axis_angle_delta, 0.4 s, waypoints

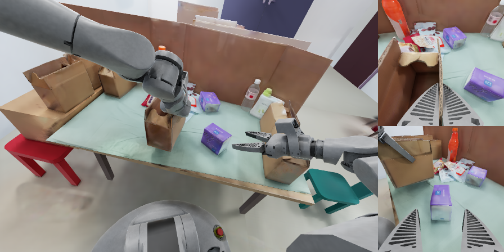R 401 -359 143, 69 44 -57, 54 -84 -1, 103. L 536 -115 186, 54 -28 -79, -45 -89 0, 4. Base. Head -15 44. Camera 45 11 603, 69 -24 -69, -22 -97 12

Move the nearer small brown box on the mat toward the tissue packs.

right position: 0.1 0.2 -0.4; rotation: 0.00 -0.01 -1.00 0.1; gripper: 10.4
left position: 0.0 -0.2 -1.5; rotation: -0.26 -0.90 -0.35 0.4; gripper: 0.0
base: 0.0 0.0 0.0
head: 0.0 -0.1
